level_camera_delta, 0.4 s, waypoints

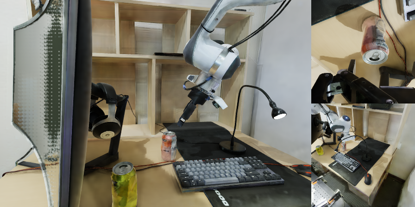R 105 181 616, -49 87 10, -26 -4 -97, 88. Camera 351, 0 15 99, 100 -1 0

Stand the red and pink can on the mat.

R480521508504495499500
